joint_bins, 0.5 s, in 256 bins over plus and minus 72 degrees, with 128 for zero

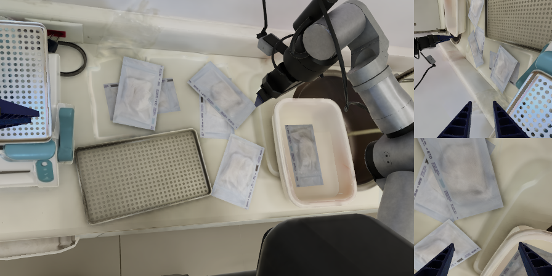R joints -89 -53 62 -67 -90 99 -83, 461 -233 122, 0 0 -100, 47 -88 -1, 75. L joints -19 66 25 -89 122 99 -117, 352 287 243, 15 -85 -51, -9 50 -86, 27. Camera 142 222 852, 26 -35 -90, -9 -94 34

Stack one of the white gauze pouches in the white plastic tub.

112 177 136 202 136 120 79 199 128 128 128 128 128 128 128 69
